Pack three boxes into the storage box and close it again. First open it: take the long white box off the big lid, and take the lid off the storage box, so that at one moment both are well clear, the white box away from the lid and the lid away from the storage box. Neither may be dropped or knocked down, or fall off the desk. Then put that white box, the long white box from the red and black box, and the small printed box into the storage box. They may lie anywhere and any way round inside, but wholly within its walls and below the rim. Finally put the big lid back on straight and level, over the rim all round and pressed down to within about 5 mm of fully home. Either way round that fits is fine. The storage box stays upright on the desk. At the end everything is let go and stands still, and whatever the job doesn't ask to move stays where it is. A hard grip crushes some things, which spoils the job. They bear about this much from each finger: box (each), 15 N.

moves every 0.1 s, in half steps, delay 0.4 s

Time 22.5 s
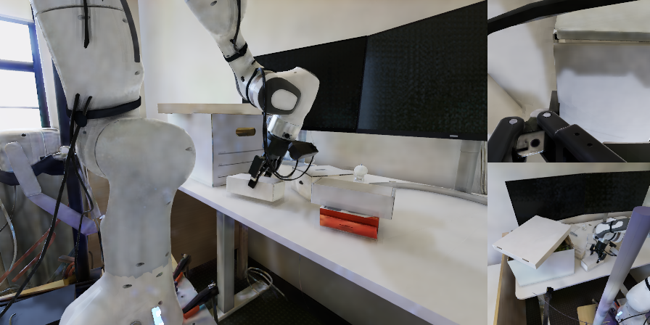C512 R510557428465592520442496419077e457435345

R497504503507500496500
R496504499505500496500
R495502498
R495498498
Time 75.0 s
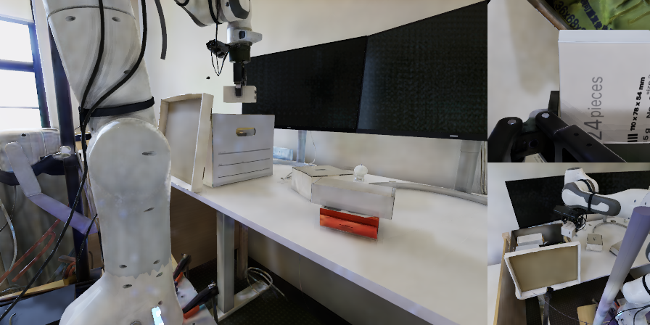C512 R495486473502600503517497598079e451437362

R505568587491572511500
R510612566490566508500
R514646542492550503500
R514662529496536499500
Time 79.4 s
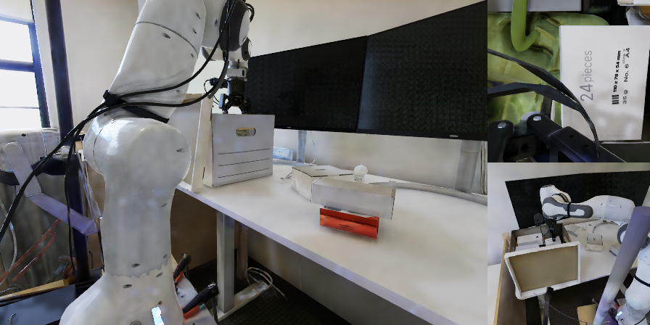C512 R490504502494600496577507563087e474449386

R596512298500480487500
R593546297499482485500
R589568298500484487500
R582590303499484490500
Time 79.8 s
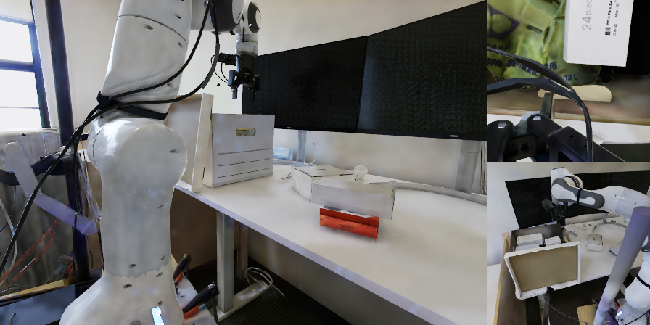C512 R501488489494600500572504569087e471444378

R578602308499486490500
R574610314497488492500
R569610320498490494500
R569602320497490497500
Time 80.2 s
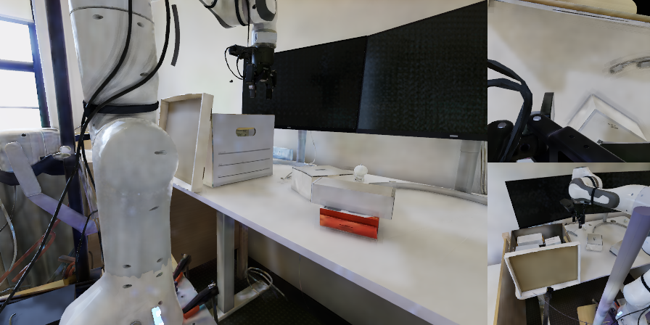C512 R519492462497600501565501576087e458436361

R570592322497492497500
R572582321499492496500
R574574322499492496500
R574572322498492494500
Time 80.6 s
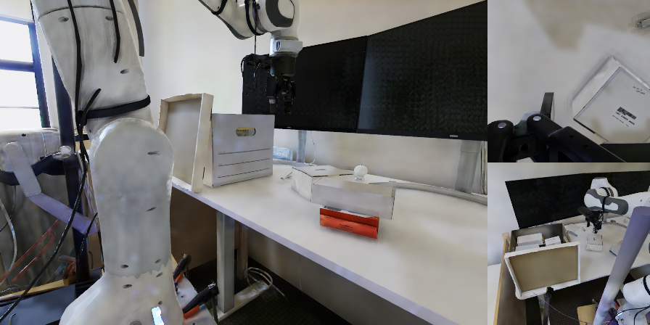C512 R531504440499600500561501579087e450435353

R576570322496492495500
R572580329496492493500
R567588339494492494500
R548594376494492496500
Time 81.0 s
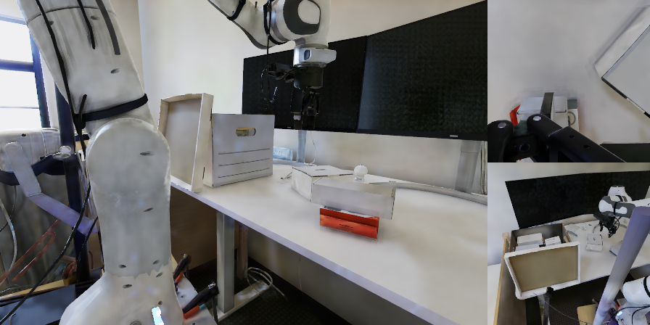C512 R545515416497600502559500580087e448435348

R529596412493492498500
R510570450493492498500
R499544473493492498500
R494522483493494498500
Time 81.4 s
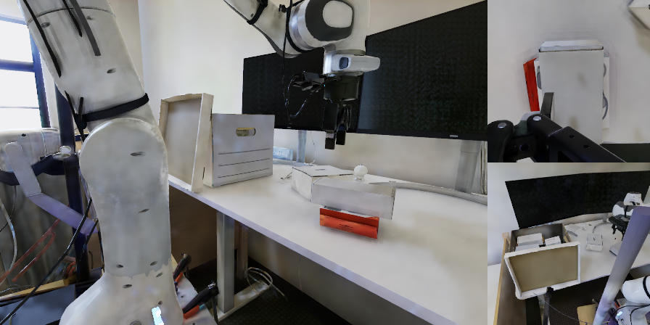C512 R558525393499600503558498581087e449435346

R492510484492494496500
R492508482492494496500
R492508482492494496500
R490508484495496498500
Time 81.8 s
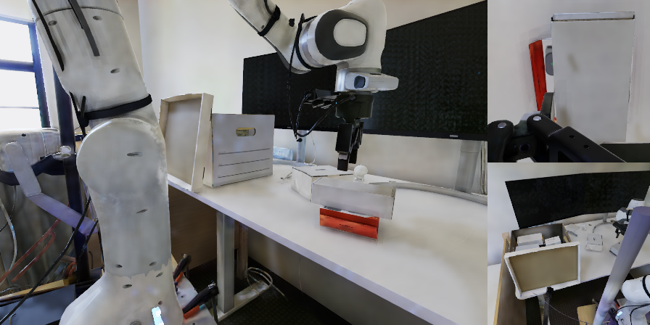C512 R561534386499600503558498582087e453435347

R492504488
R493500492
R496496493
R497496497
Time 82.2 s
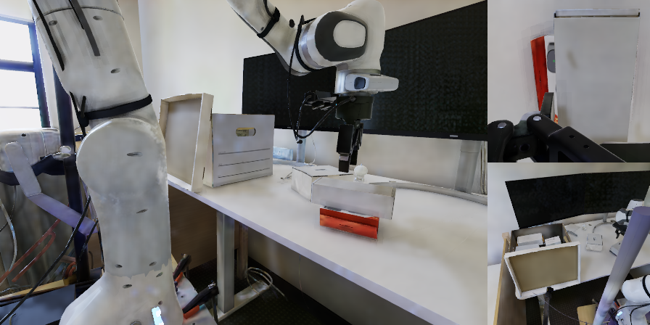C512 R561535385499600501556500583087e453435347

hold
hold
hold
hold
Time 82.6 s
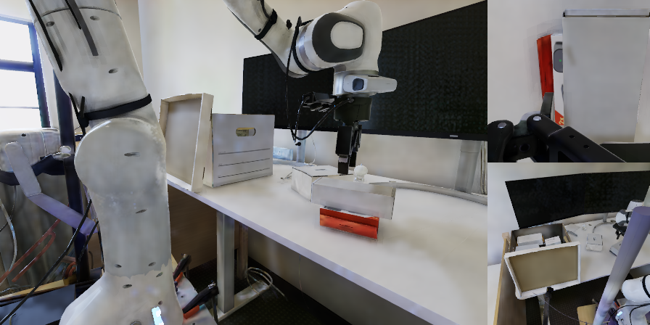C512 R560536384500600500556500583087e452435347

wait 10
R504506501
R506512500
R508516497
R509518497
R511518494
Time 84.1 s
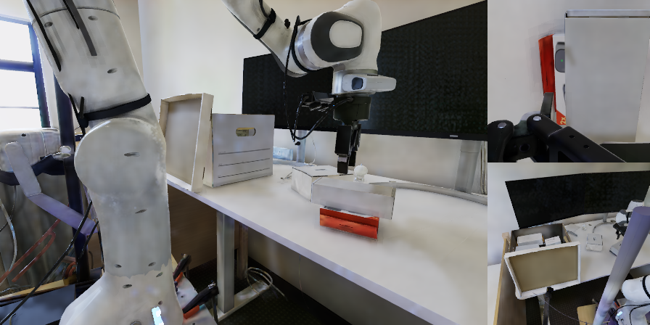C512 R560535384500600500556500583087e451435347

R510516492
R511516490
R511514490
R509516490
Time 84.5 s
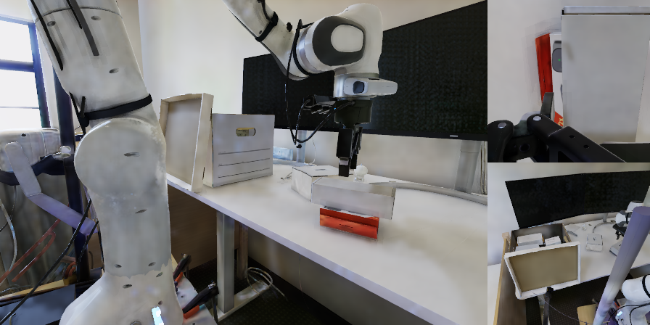C512 R561538384500600500556500583087e453435347

R508518491
R506518492
R504520492
R502514493
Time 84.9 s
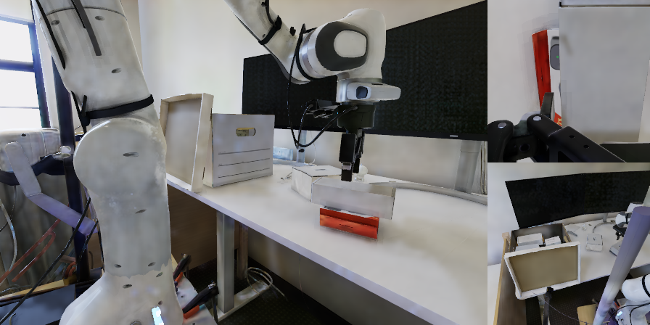C512 R563540383500600500556500583087e455435348

R502508493
R500502494
R500500494
R500500494
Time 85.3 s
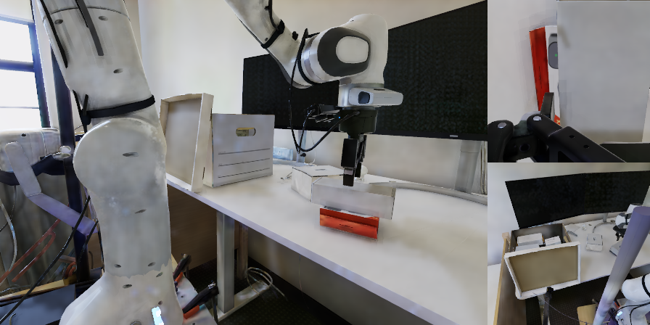C512 R563542383500600500556500583087e456435348

R500500494
R500500494
hold
R497506499
R498510501
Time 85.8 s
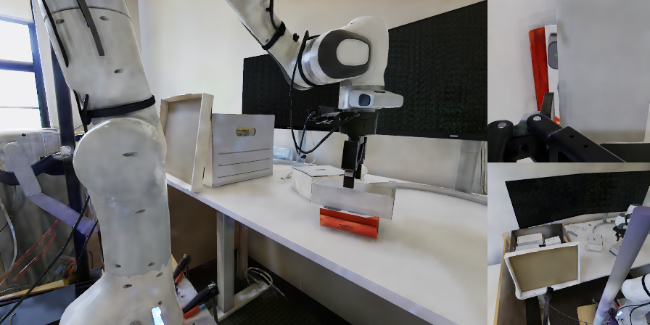C512 R564543383500600500556500583087e457435348

R498516501
R499514503
R499516503
R501518502
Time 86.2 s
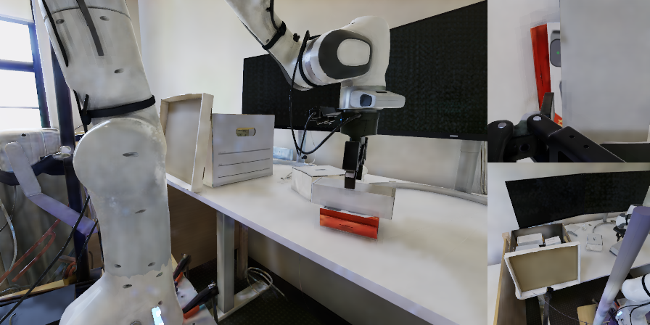C512 R564544382500600500556500583087e457435348

R501520504
R501516504
R501510504
R501506504
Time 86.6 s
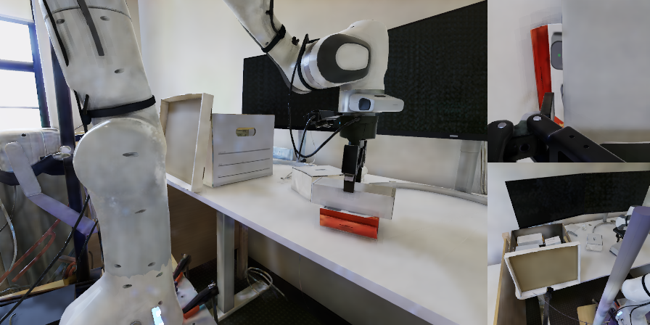C512 R563546382500600500556500583087e457435348

R501502504500500500489
R501502504500500500489
R501500504500500500492
hold
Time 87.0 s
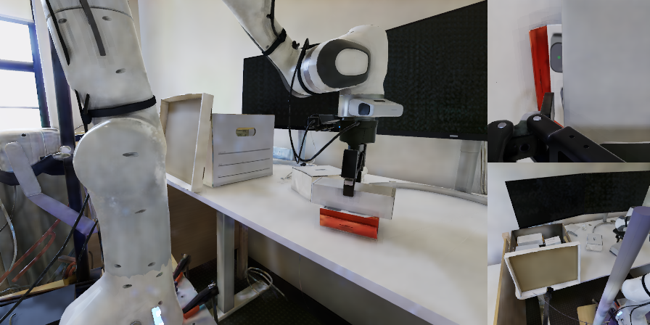C512 R563548382500600500556500583087e458435349

hold
hold
hold
hold
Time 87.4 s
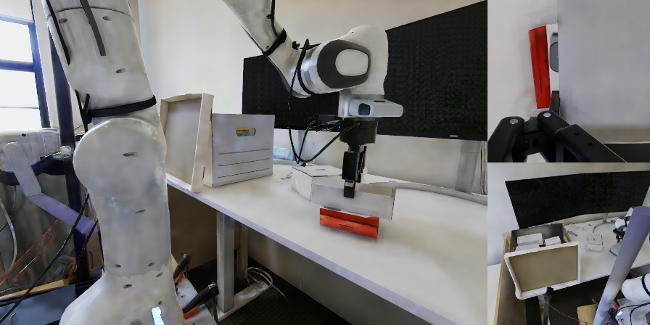C512 R564548382500600500555500583077e458435349

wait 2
R500494500
R500488500
R500482500
R500476500
R499472498
R499468496
R494466496
R492462494
R490466495
R488470496
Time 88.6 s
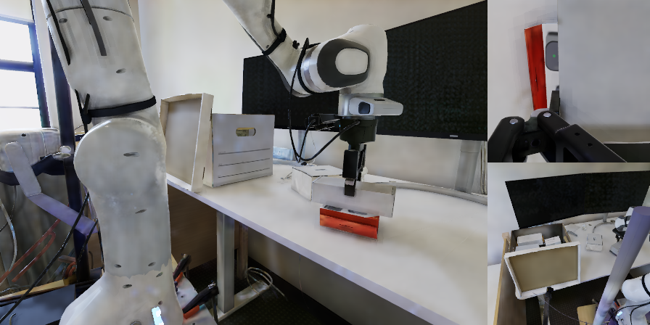C512 R565547383501600501555499583077e458435349

R487476494
R487480494
R490482495
R492488496
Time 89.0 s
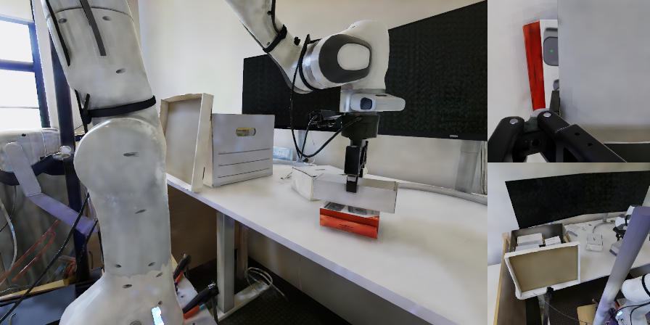C512 R565544383502600501555499583077e458435348

R495494498
hold
hold
R500504500
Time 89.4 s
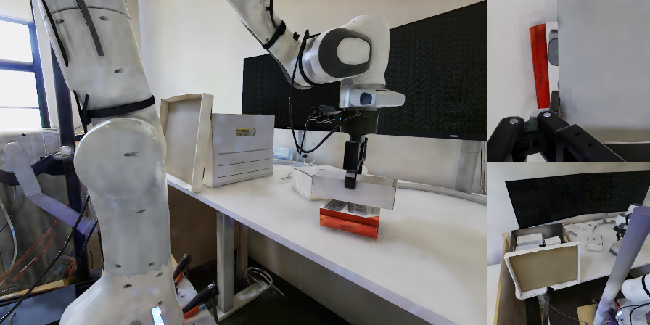C512 R564542382500600500555500583077e456435348

R500506500
R500504500
R500504500
R500504500
R500504500
R500504500
R500504500
R503504501
R503504501
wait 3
R503498501
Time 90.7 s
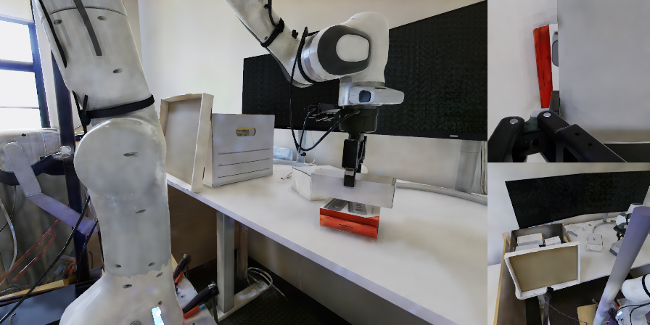C512 R563542382500600500556500583077e456435348

R503498501
R503498501
R498468507
R494438513
R471396538500502500500
R445364561499504503500
R420352587499506504500
R404352601501506504500
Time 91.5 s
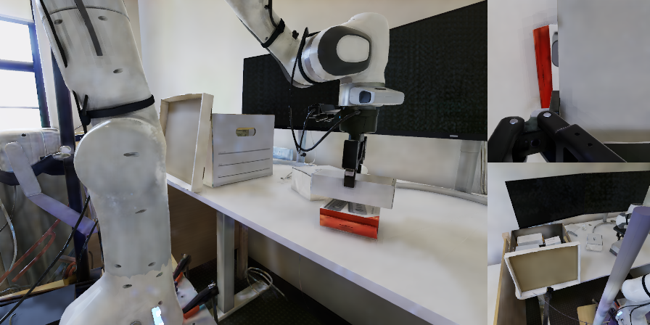C512 R564541382500600500556500583077e455435348

R393366609501508504500
R392380609501508504500
R388394612500510506500
R389400614500510506500
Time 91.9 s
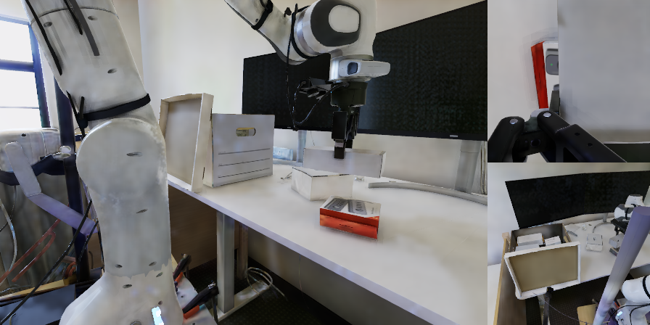C512 R556522393500600500558500582077e448435346

R390408618500510506500
R391410620500510506500
R388416623501510508500
R388420623501510508500
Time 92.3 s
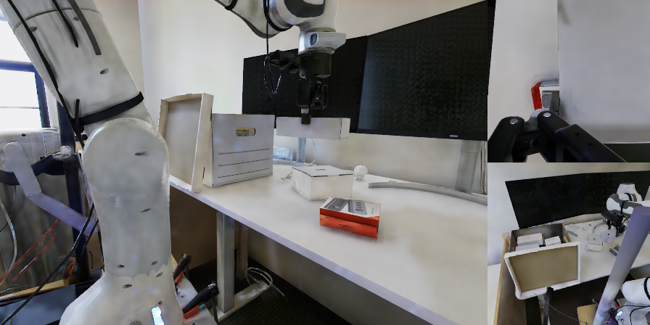C512 R540505411499600500561500579077e441436345

R387428628499510509500
R389434631499510509500
R389444638497510510500
R389450640497508510500
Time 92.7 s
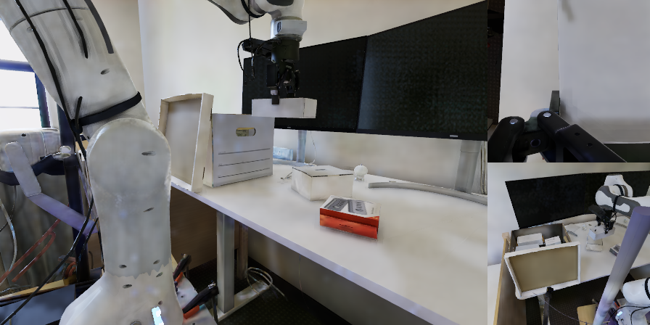C512 R523493430499600501565500576077e439436347

R388460642495508510500
R389468644495508510500
R391478643493508511500
R395486644491510510500
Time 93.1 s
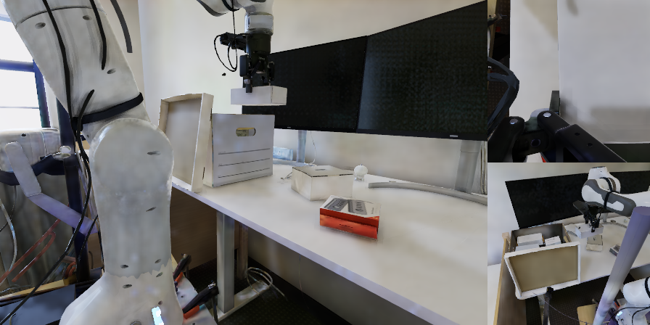C512 R506485449499600501569500572077e442436351

R398490645490510508500
R398492647488510508500
R420520623489510510500
R443548598490512514500
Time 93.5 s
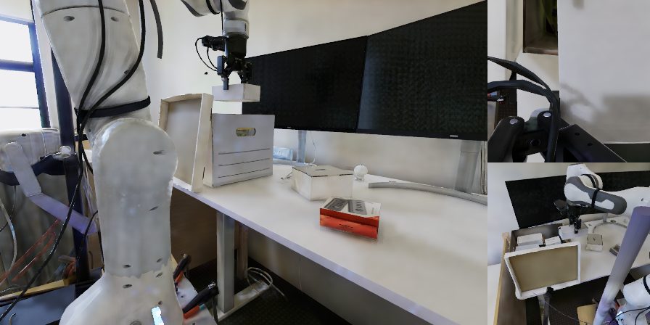C512 R489482467497600500572502569077e449436359

R476600559492508513500
R498634530492506509500
R505632515
R504620501
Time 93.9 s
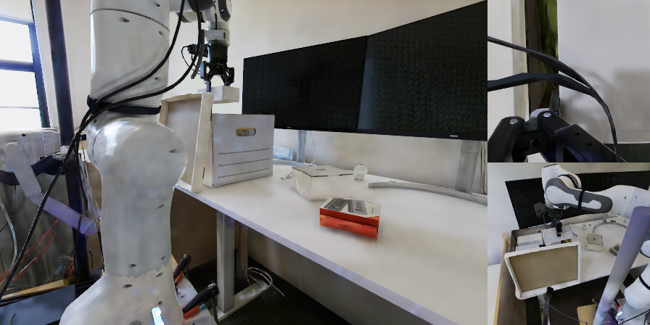C512 R471485488496600496576506565077e462440374

R502588493
R502562489
R504532488
R506514487
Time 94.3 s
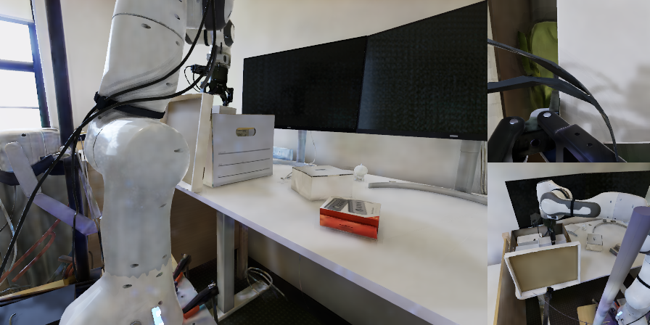C512 R471504493491599492576512563077e467443379

R506502487
R506498487
R506496487
R506496487
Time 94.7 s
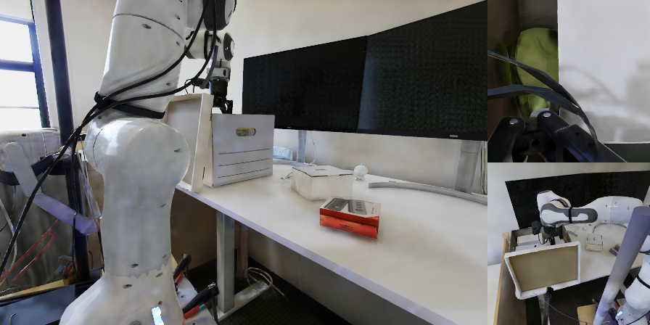C512 R470512493491599492576512563077e467443380

R504498488
R501498491
R498500494
hold
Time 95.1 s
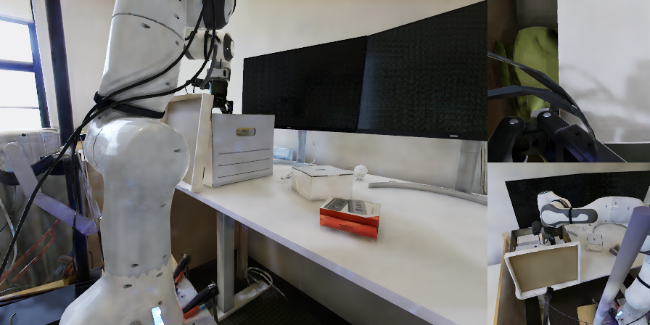C512 R471512493492599492577511563077e467443379

hold
hold
hold
hold
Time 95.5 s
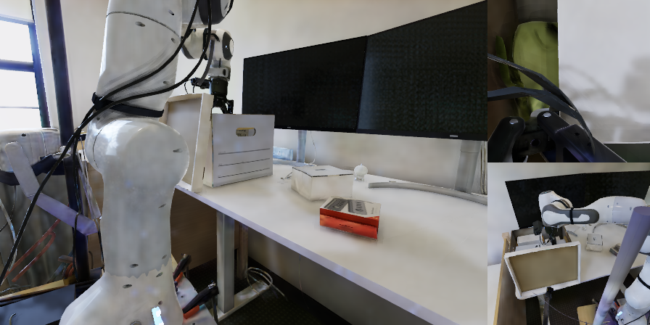C512 R471511491493599493578510562077e465442377

hold
hold
hold
hold
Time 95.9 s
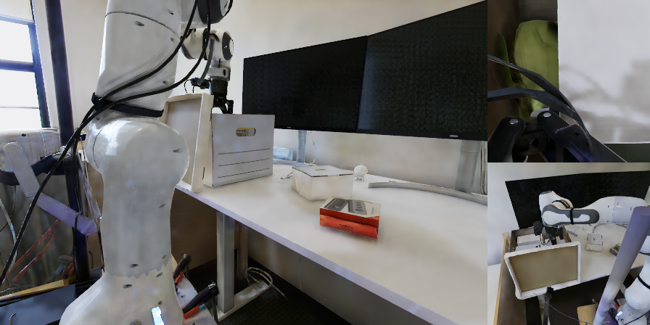C512 R471512491493599493577510563077e465442377

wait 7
R499498504501500502511
R501496504501500502511
R502462506501500502509
R504432507
R511384494506500506500
R513350483510502511500
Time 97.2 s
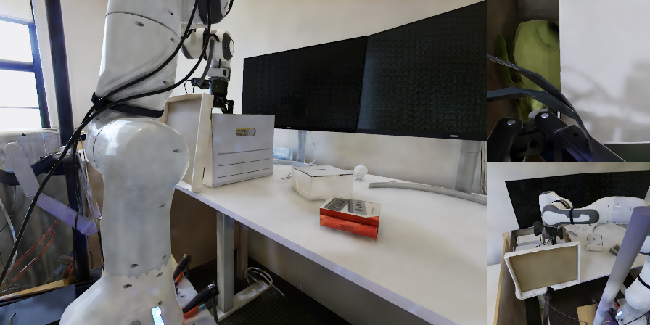C512 R471512491492599493577511563088e465442377

R531350455523504524500
R550362430535508534500
R567404405546510541500
R574446388551512544500
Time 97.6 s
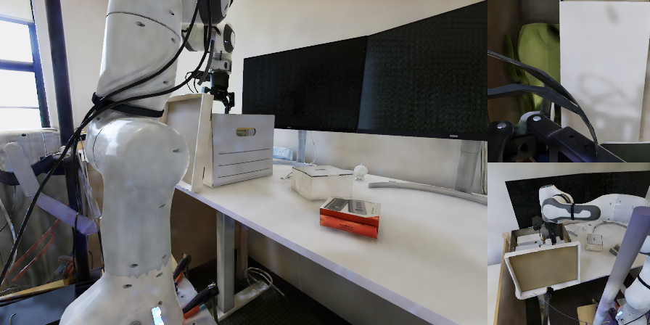C512 R472500493489599497577510563088e465441375

R571492380555516543500
R567520380557518542500
R557534377557520542500
R549536373557520544500
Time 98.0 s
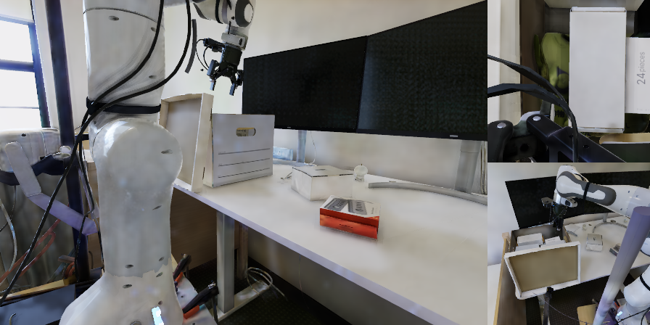C512 R480479486465592519575515564088e459438365

R509528361558520546500
R470518350558518546500
R428526351559516548500
R404538362559516548500
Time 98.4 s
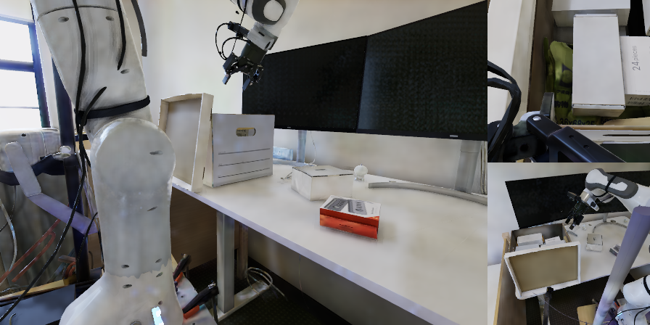C512 R492478471446570547576516564088e447435351

R393554385556516546500
R390566402556514546500
R395564441545510538500
R401558471533508529500
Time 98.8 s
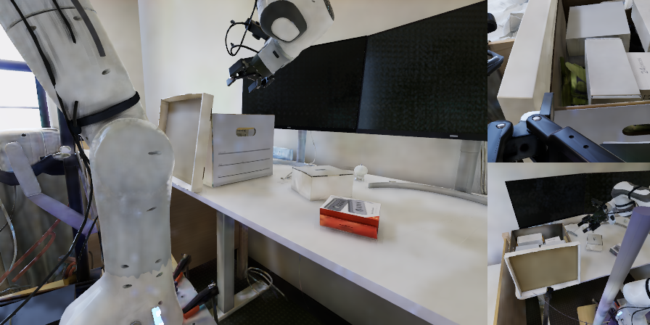C512 R492480454437540567577515563088e438436341

R424536488519502519500
R447516493508498510500
R468502492
R476496491
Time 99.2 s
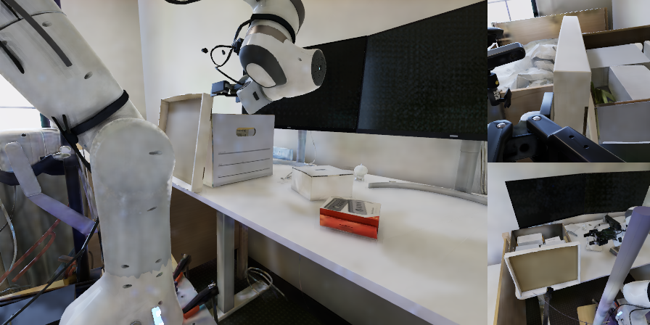C512 R481488443438507578578514560088e428440332

R478496491
R478498491
R480498492
R485498493
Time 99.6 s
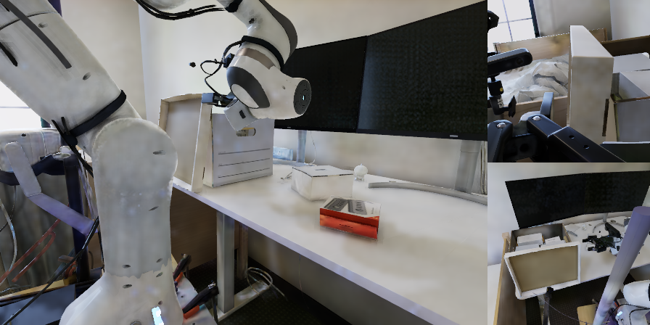C512 R476492443439499579578514560088e427441330

R492498494
R497498497
hold
hold
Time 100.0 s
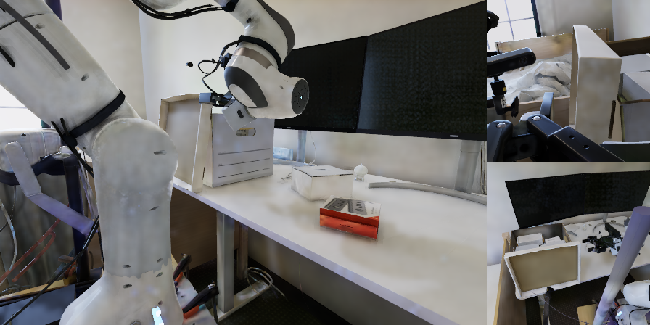C512 R473492442438499579578514561088e426441329

hold
hold
R492498513
R484494527498500501500
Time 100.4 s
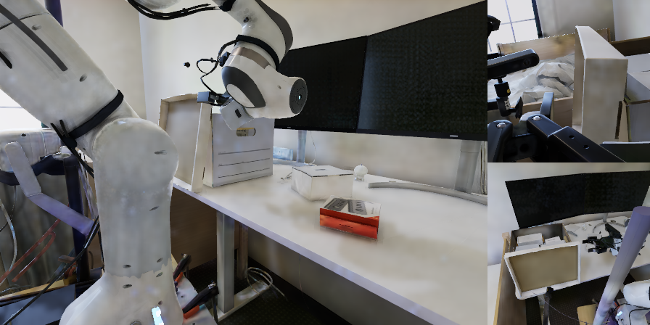C512 R473491442438499579578515561088e425442328

R474494541
R469496551
R471502552495504498500
R475504551495504498500
R487504536495504498460
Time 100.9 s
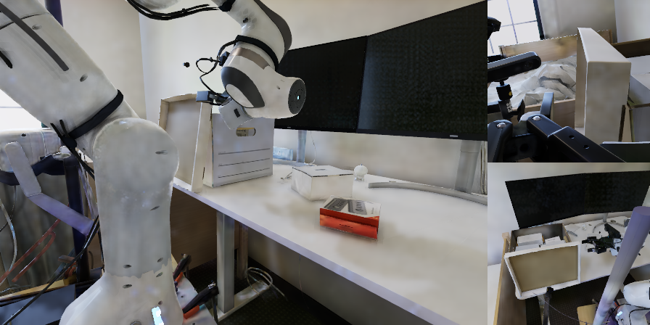C512 R470490443437497578577516562088e425442327

R496504525497504497460
R504502518497506497460
R507502514497506497460
R506504513496504495460
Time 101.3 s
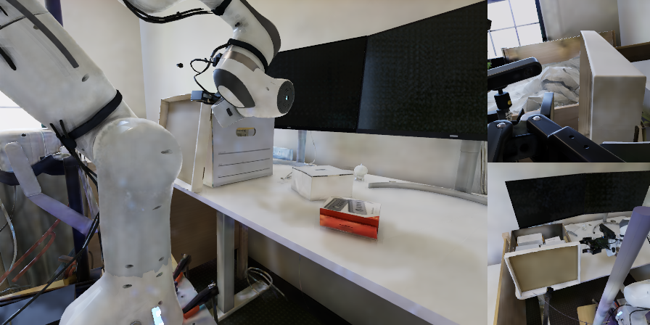C512 R465490449437497577576518563085e425442327

R505504513496504495465
R504502511499504496475
R503500509499502496481
R504502507499502498481
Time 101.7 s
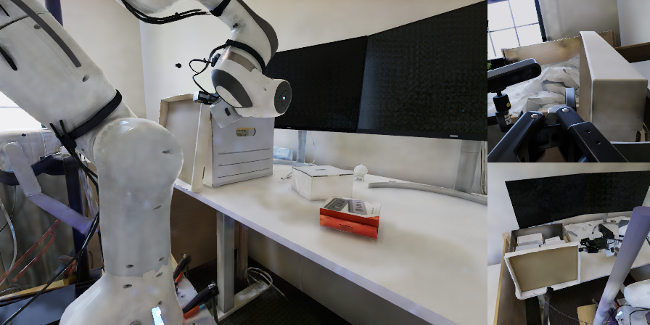C512 R465490450437497578576518562050e424442327

R503502503499500498482
R503502503
R505502502
R504502501
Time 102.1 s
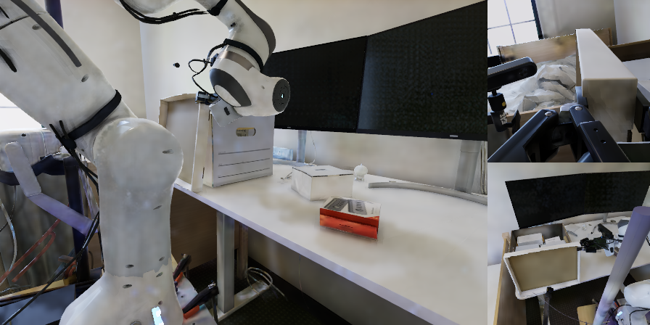C512 R465490451438499579577518561039e424442327

R504502501
R504502501
R504502501
R504502501
R504502501
R504502501
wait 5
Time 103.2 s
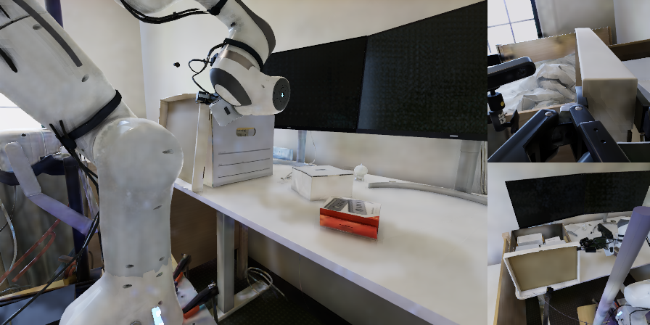C512 R466490451438499579577517561039e424442327

hold
R501474497496500493490
R501446497489498487490
R502412493482496479490
R500384487476496474490
R499370477473496471490
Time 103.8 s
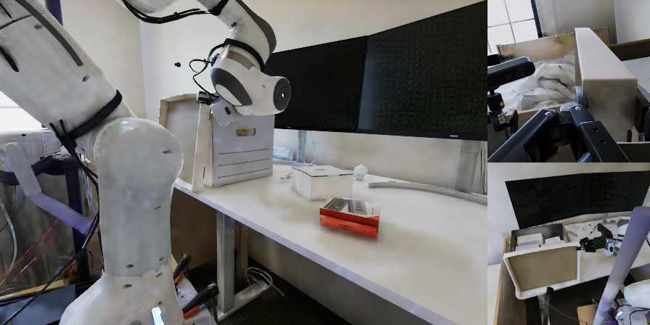C512 R466490452438500579577517561039e424442327

R496366470471496470490
R493372462469498471490
R493378456469496471490
R503384440473496477490
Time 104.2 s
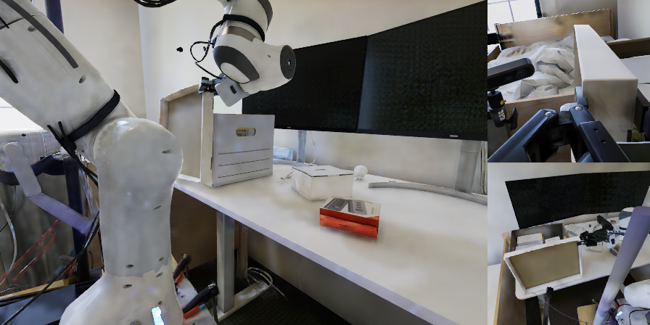C512 R468478452437515576578512562039e421444325

R514386425478496484490
R530384403485496493490
R539382387489496499490
R546380376492494503490
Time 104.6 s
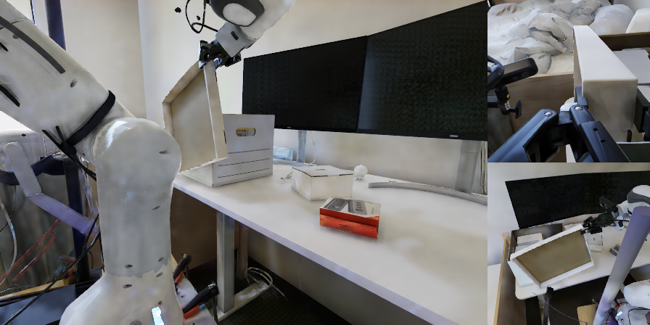C512 R470459447442537573580506560039e417447323

R548380374494494502490
R549382373494494502490
R548382376494494500490
R548382374496492499490
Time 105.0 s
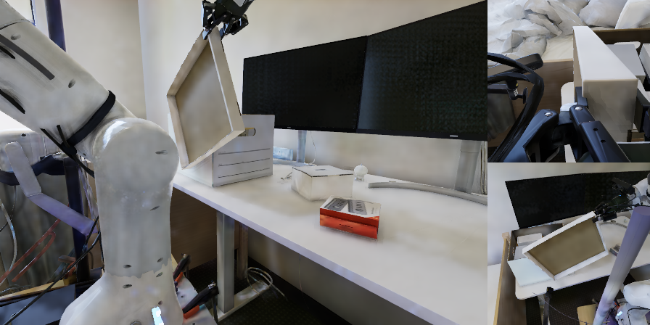C512 R477441431446543573581503559039e418446322

R548382376495492498490
R548382376496490495490
R549382377498490494490
R549382379501488489490
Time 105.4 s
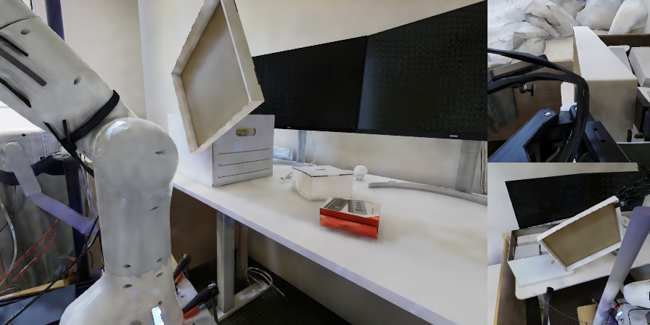C512 R487423412448543574582499558039e425444322

R550378381504486488490
R548384395512482481490
R547396408518482473490
R525442462523480462490
